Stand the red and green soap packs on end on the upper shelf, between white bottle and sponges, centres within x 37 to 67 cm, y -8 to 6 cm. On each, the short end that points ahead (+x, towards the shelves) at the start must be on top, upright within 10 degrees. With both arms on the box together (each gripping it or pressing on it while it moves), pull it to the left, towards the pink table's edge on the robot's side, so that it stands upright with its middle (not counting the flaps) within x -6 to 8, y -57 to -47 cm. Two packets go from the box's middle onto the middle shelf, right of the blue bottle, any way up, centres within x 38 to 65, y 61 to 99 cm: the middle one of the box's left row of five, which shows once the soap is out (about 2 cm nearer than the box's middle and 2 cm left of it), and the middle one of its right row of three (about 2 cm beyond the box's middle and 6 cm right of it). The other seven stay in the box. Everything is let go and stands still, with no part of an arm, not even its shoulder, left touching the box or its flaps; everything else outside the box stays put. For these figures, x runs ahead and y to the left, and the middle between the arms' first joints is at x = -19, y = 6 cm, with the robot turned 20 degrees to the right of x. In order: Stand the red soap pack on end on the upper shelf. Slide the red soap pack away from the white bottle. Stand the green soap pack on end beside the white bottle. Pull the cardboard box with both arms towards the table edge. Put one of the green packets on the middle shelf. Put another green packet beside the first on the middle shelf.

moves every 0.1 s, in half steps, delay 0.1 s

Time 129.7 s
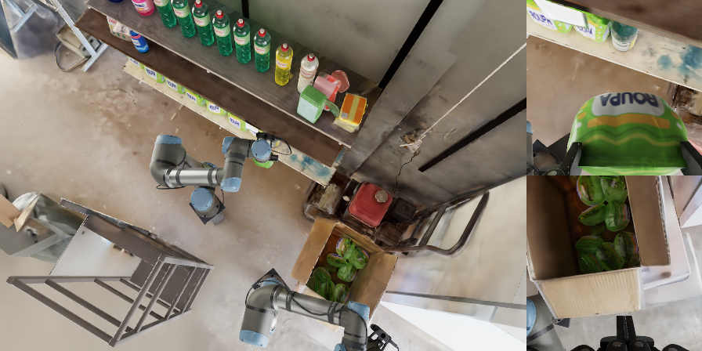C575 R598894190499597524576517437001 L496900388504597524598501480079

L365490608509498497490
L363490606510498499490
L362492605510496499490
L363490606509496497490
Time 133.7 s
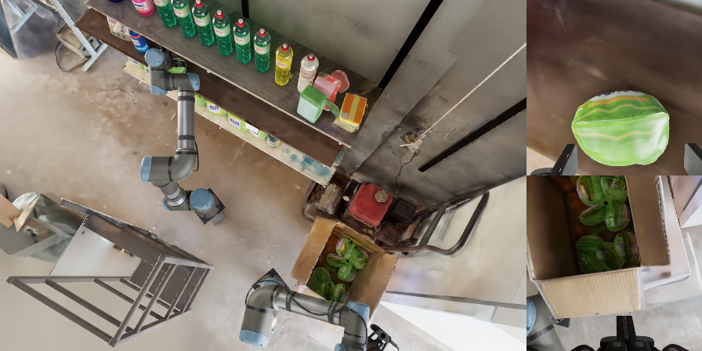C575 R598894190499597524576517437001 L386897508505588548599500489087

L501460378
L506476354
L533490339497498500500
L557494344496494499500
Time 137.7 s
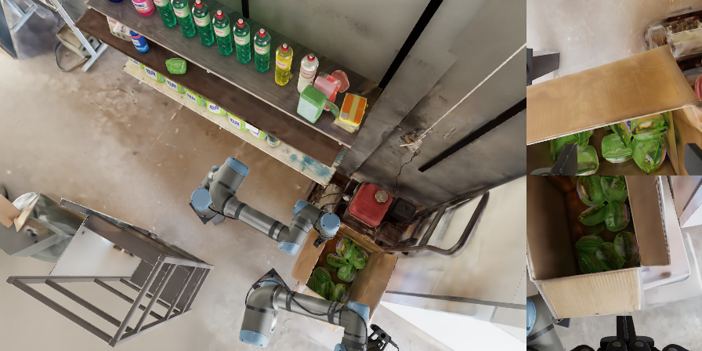C575 R598894190499597524576517437001 L579922285510599494565498576087

L590580381493484496500
L589604396496488499500
L580632424500494503500
L574642438504496504500
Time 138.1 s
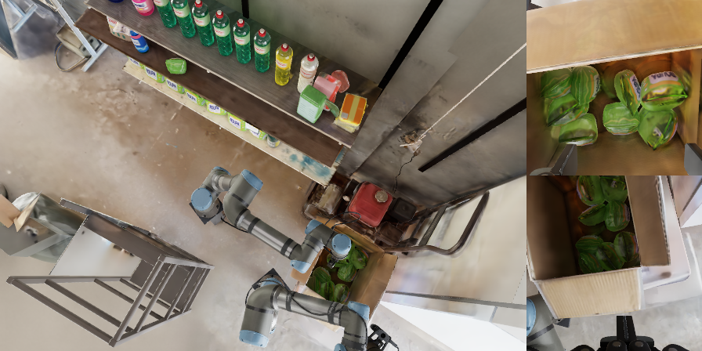C575 R598894190499597524576517437001 L595938266513599492558500581087

L567652451506500506500
L567656454504500507500
L564656457504500507500
L564658460504500510500
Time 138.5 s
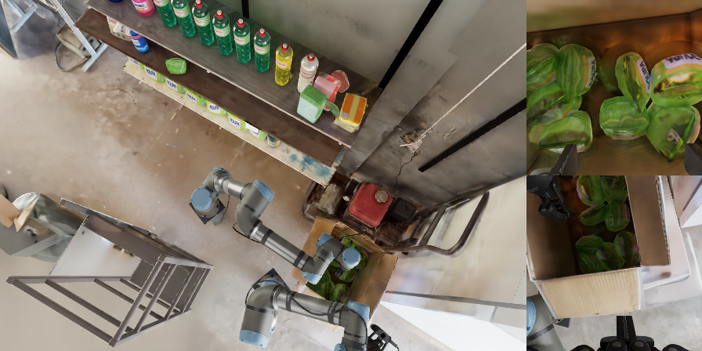C575 R598894190499597524576517437001 L607966257509599494558499581087

L557642467506500509500
L548628472506500509500
L533592482504500507500
L524568487503500506500
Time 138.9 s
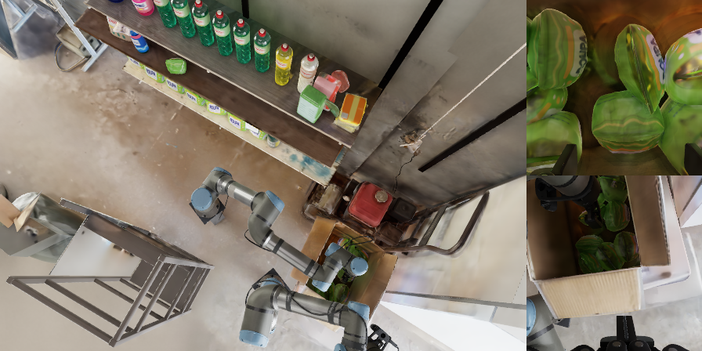C575 R598894190499597524576517437001 L616989251504600497558500581087

L511534494
L506518500
L500506503
L500504503
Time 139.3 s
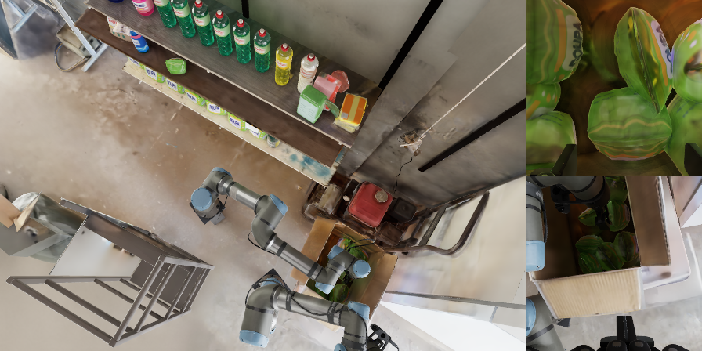C575 R598894190499597524576517437001 L618992251503600498558500581087

L500504503
hold
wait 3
L507526499
L514550494
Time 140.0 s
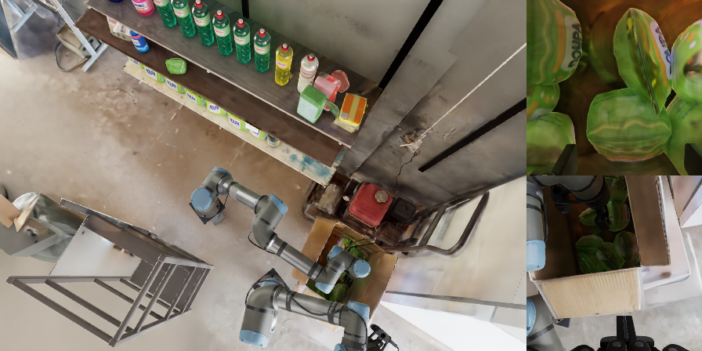C575 R598894190499597524576517437001 L618993251502600498558500581087

L514554494
L507538496
L503526500
L501528499
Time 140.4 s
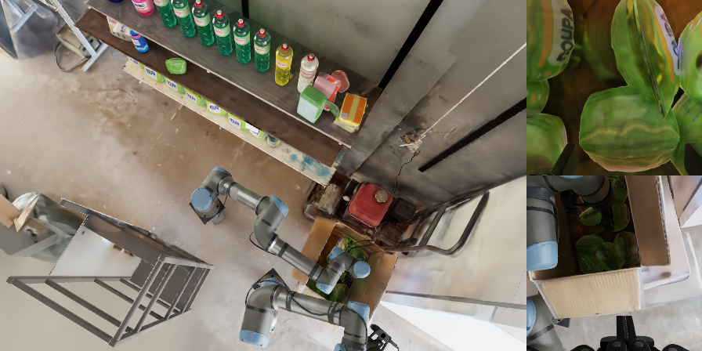C575 R598894190499597524576517437001 L620999250503600498558500581087

L501526499
L500526500
L500526500
L500526500
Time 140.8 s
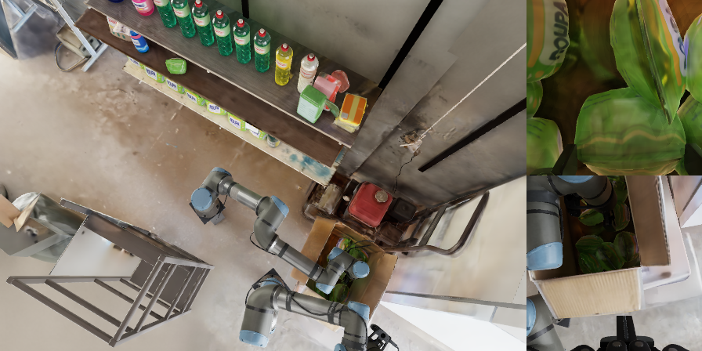C575 R598894190499597524576517437001 L620999250503600498558500581087

L500516500
L499510501
L499506501
L499506501
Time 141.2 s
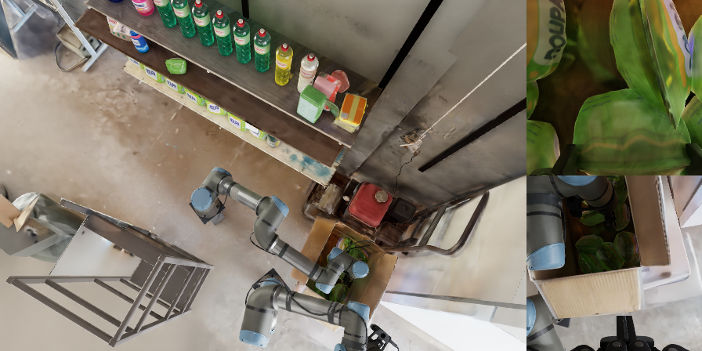C575 R598894190499597524576517437001 L620999250503600498558500581087

L499504501
hold
hold
hold
L500502500500502500472
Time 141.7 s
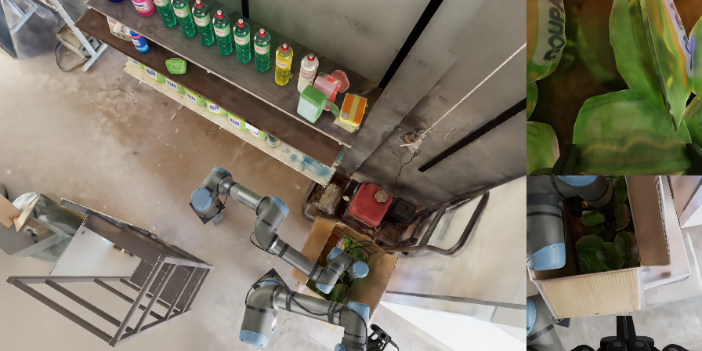C575 R598894190499597524576517437001 L620999250503600498558500581087

L500502500500502500472
L500500500500500500473
L500500500500500500478
L500500500500500500478
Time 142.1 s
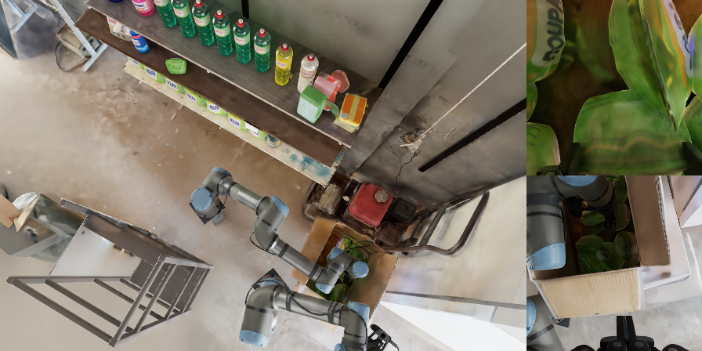C575 R598894190499597524576517437001 L620999250503600498558500581082

L500500500500500500478
L497470500500500497490
L496440501499500496490
L489400506497500494490
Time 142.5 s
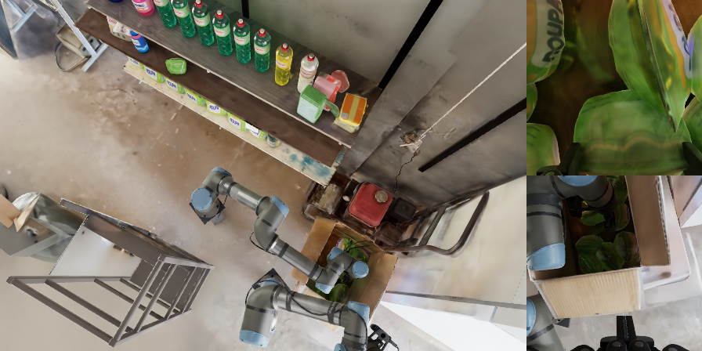C575 R598894190499597524576517437001 L620999251503600498559500581082

L482376507496500493490
L463352517496500493490
L449340525496500493490
L437332533494500494490
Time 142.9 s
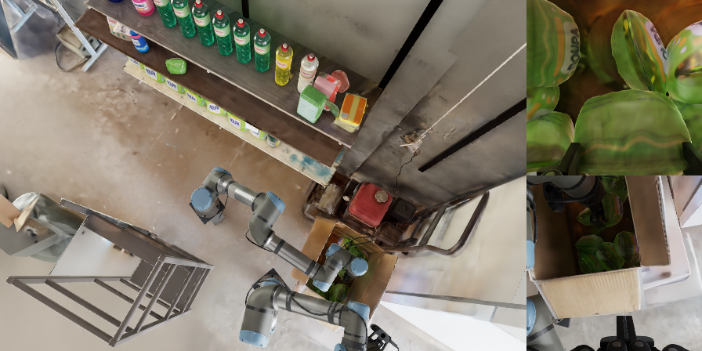C575 R598894190499597524576517437001 L614982254507600496558499581082

L436334538494500494490
L432338539496500493490
L430340543494500491490
L427344549494500491490
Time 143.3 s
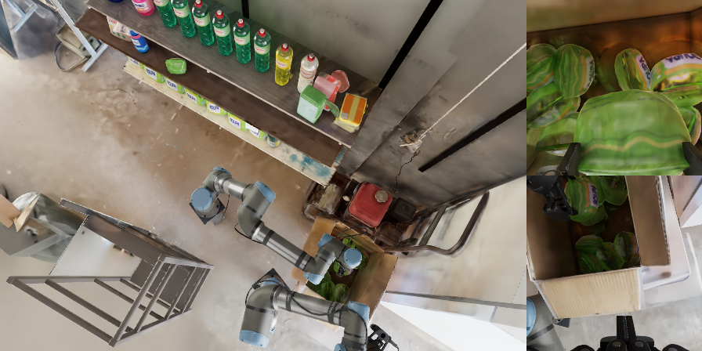C575 R598894190499597524576517437001 L602954262510599494558499581082

L426346550496502493490
L420362573500506497490
L413378591501510499490
L407410617504516504490
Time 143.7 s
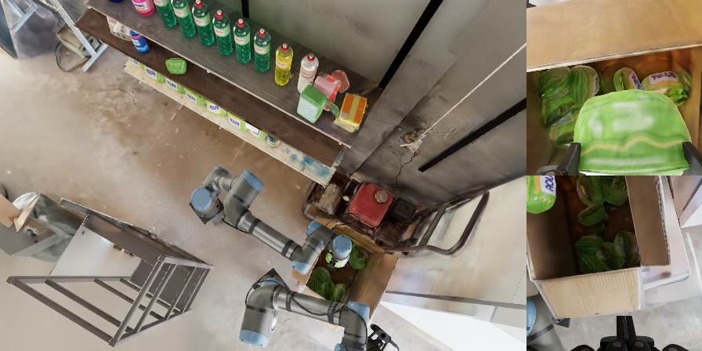C575 R598894190499597524576517437001 L588930274512599493561498580082

L404430628506520506490
L405448638510522507490
L405454641511522509490
L408456641511522509490
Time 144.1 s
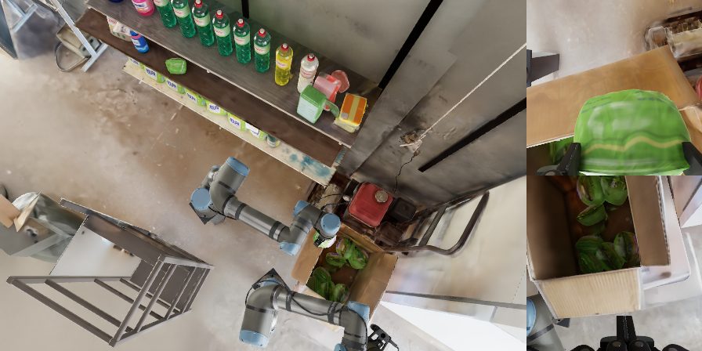C575 R598894190499597524576517437001 L571920298506600498570497571081

L407456642510522510490
L405456641510522507490
L405456641511522509490
L403458638511524509490
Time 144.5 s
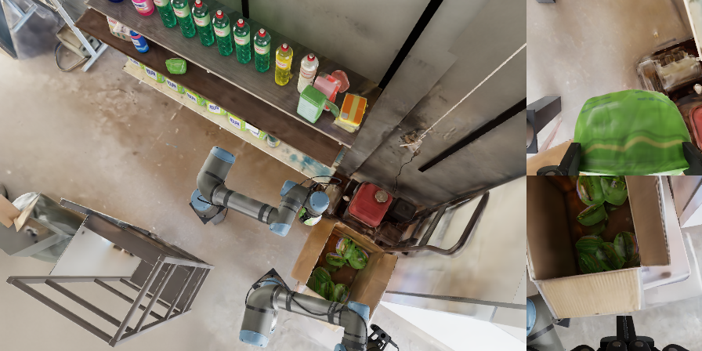C575 R598894190499597524576517437001 L554913324500600504580497560081

L401458636511522509490
L396462636510522507490
L394464635511520506490
L390468631511522506490
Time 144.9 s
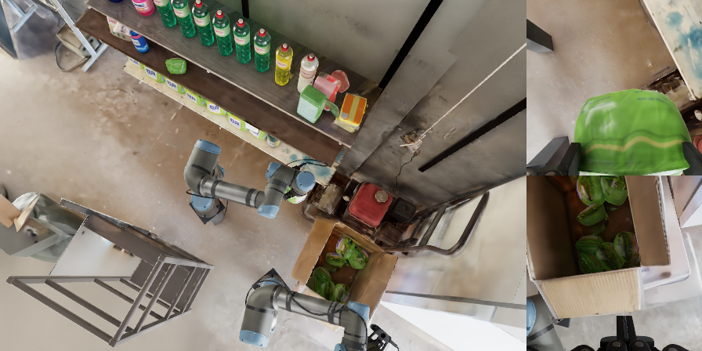C575 R598894190499597524576517437001 L536906349495599512587498549081

L387470628511520506490
L383474626510520504490
L380476626510520504490
L377478620511520503490
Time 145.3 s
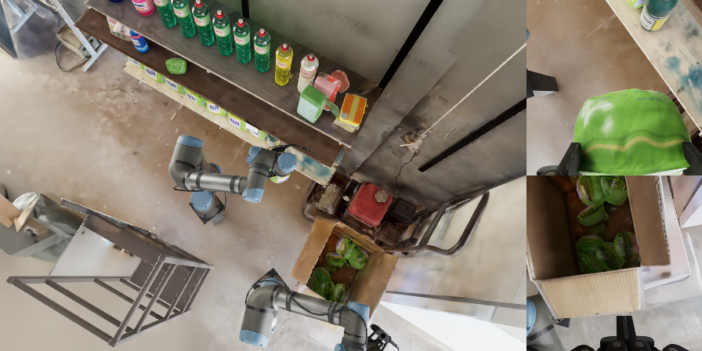C575 R598894190499597524576517437001 L515902372494598519593499537081

L374480618511520503490
L370484613510518502490
L369486612510518502490
L367488611511518500490
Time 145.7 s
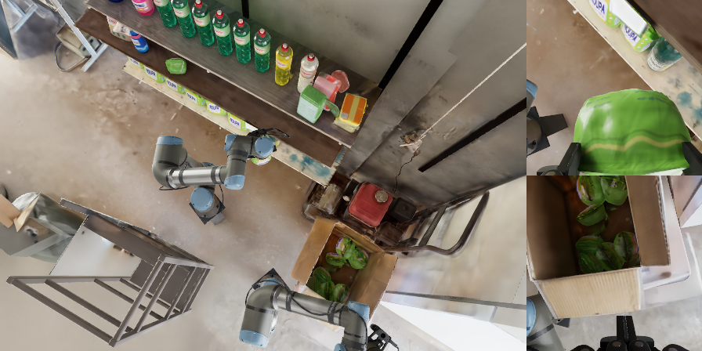C575 R598894190499597524576517437001 L492899393494596527597499526081

L366488609511518500490
L366488609511518500490
L367488608511516500490
L366490609511518500490
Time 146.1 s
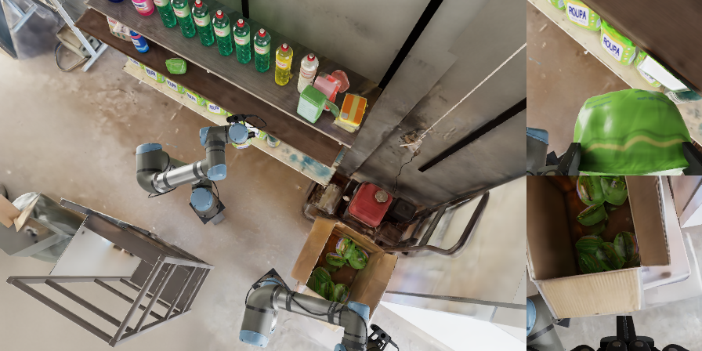C575 R598894190499597524576517437001 L468898413497594534599498514081

L365490608511518500490
L365490608510518502490
L367488608513516502490
L367488608511516500490
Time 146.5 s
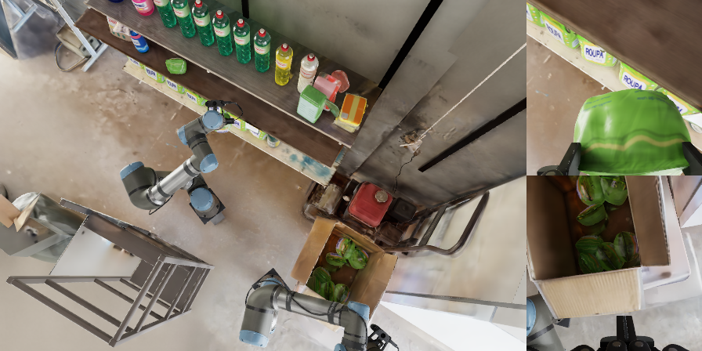C575 R598894190499597524576517437001 L444896433500591540600499504081

L367488608513518502490
L373492613510518502490
L381494622510516502490
L414504641508512500490
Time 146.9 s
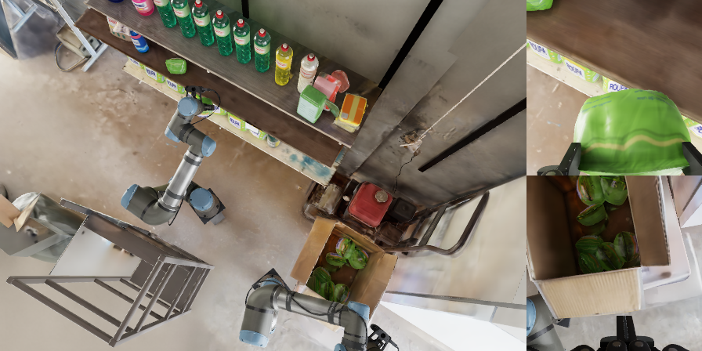C575 R598894190499597524576517437001 L421895453504589546600500493081

L439506655507508499490
L477514657
L490514650
L506520617
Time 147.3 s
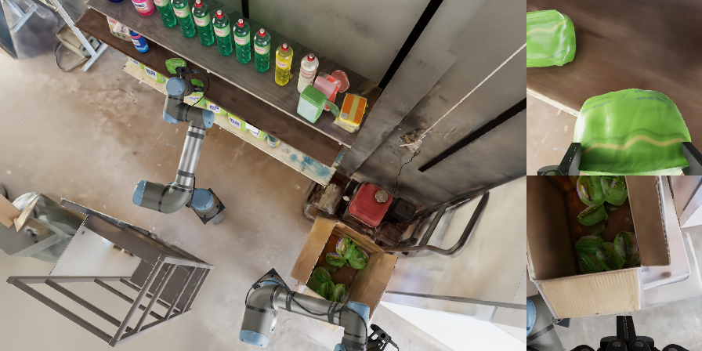C575 R598894190499597524576517437001 L413898481505588548599500489081

L505522591
L504524558
L504522547
L503512525
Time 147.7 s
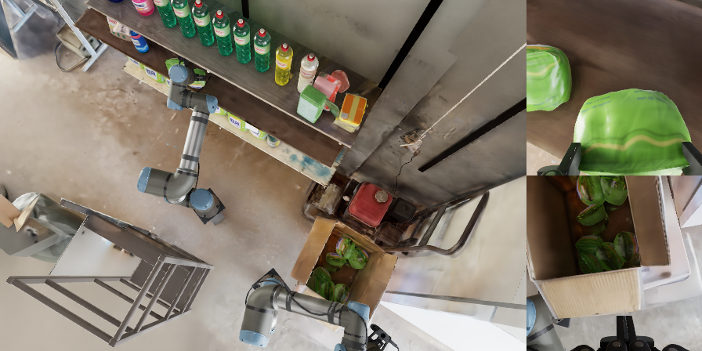C575 R598894190499597524576517437001 L413903494505588548599500490081

L503504511
hold
hold
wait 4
L500498500501500501514
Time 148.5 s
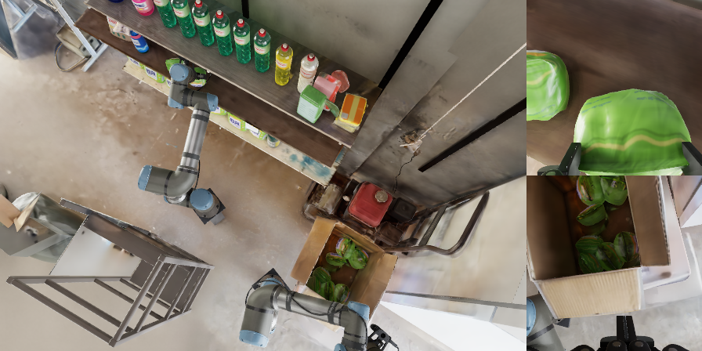C575 R598894190499597524576517437001 L414904496506587548599500489081

L500498500501500501507
L500498500500500500507
hold
L500480486
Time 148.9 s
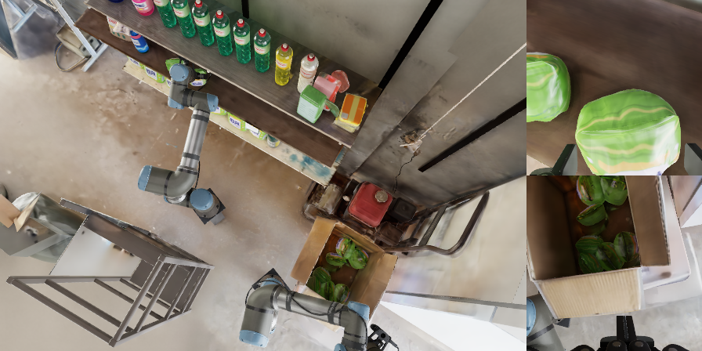C575 R598894190499597524576517437001 L414903496506587548599499489087

L497458475
L498440449
L498440432
L500456400
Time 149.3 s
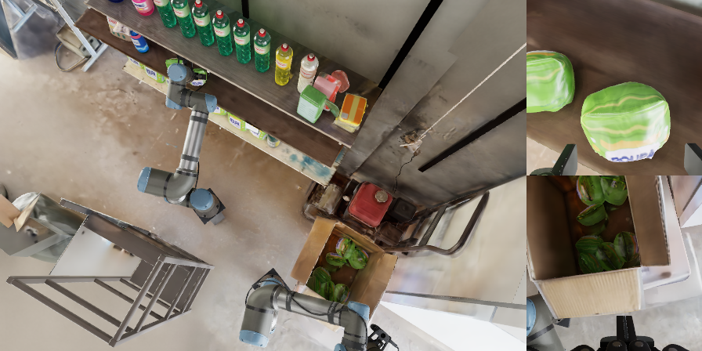C575 R598894190499597524576517437001 L413895488506588548599500489087

L503470380
L504486376
L505490388
L502494419
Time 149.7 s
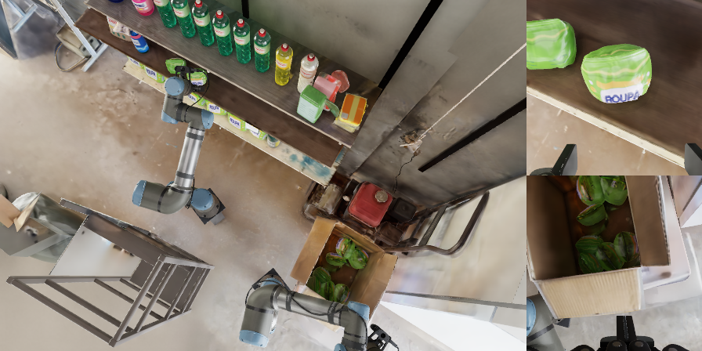C575 R598894190499597524576517437001 L414891467506587548599500489087

L502496442
L502498473
L502500487
hold
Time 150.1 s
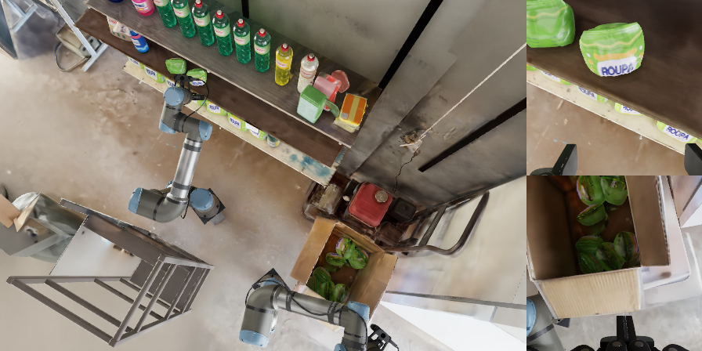C575 R598894190499597524576517437001 L414890460506587548599499489087

hold
hold
hold
hold
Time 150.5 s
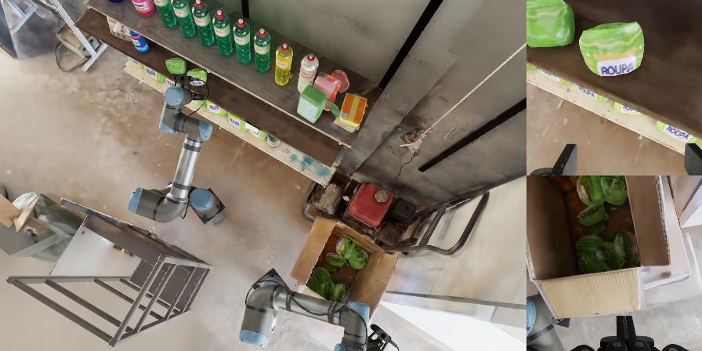C575 R598894190499597524576517437001 L414890460506587548599500489087

hold
hold
hold
hold
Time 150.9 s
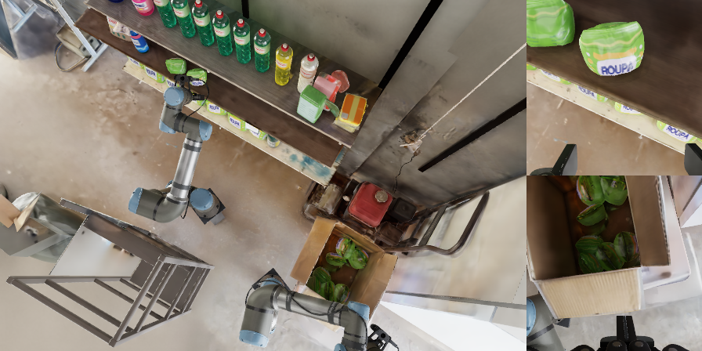C575 R598894190499597524576517437001 L414890460506587548599500489087

hold
hold
hold
hold
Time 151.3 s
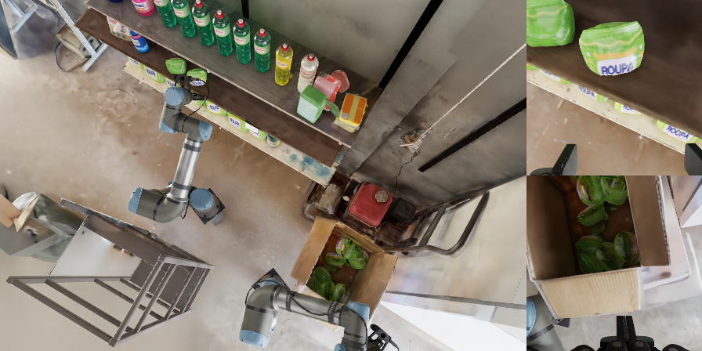C575 R598894190499597524576517437001 L414890460506587548599500489087

done
